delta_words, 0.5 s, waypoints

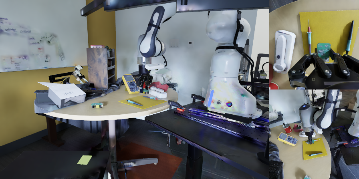R 61 238 1070, 0 100 3, -76 2 -65, 43. Camera 304, 0 21 98, 100 1 0

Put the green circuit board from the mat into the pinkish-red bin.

R right 87 up 50 away 186 tipnear 2 cw 8 close 40
